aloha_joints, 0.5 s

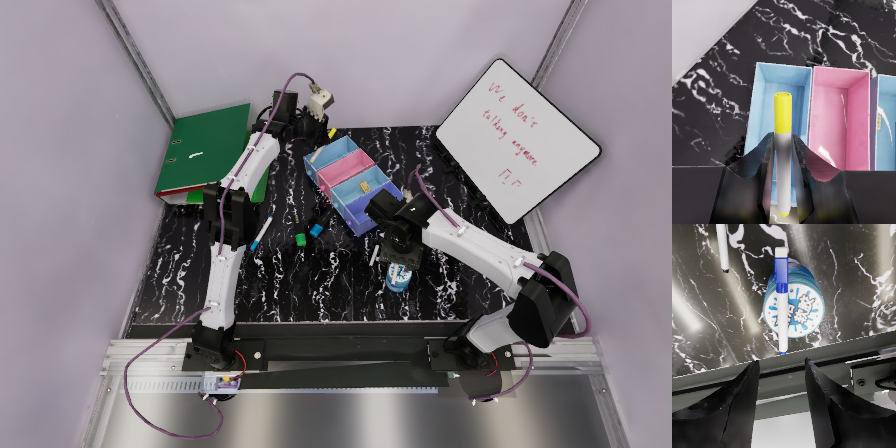R joints 45 83 70 -69 12 59, 185 -130 139, 25 -5 -97, -26 -96 -2, 35. L joints -17 141 135 -30 29 17, 591 51 160, 54 -67 -51, -76 -64 3, 12. Camera -193 -18 955, 52 4 -85, 0 -100 -4
[-0.296, 2.458, 2.356, -0.521, 0.501, 0.296, 0.14, 0.787, 1.440, 1.219, -1.204, 0.204, 1.035, 0.42]

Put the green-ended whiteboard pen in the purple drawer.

[-0.293, 2.458, 2.352, -0.481, 0.469, 0.281, 0.00, 0.786, 1.472, 1.215, -1.196, 0.224, 1.038, 0.43]
